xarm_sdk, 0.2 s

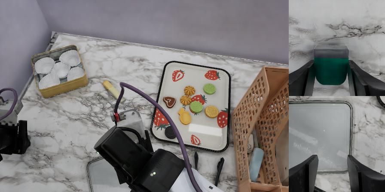R 221 54 142, 50 28 -82, 51 -86 1, 45. L 250 443 34, 60 7 -80, 9 -100 -3, 42. Camera 49 -7 752, 53 10 -84, 19 -98 0
right.set_servo_cartesian([220.7, 54.3, 141.8, 179.5, -35.0, 30.6])
right.set_gripper_position(451)
left.set_servo_cartesian([249.8, 443.4, 34.4, -178.2, -36.8, 3.9])
left.set_gripper_position(425)

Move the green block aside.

right.set_servo_cartesian([220.4, 54.0, 141.6, 179.5, -35.0, 30.7])
right.set_gripper_position(442)
left.set_servo_cartesian([248.9, 443.4, 24.1, -179.9, -34.7, 4.9])
left.set_gripper_position(361)
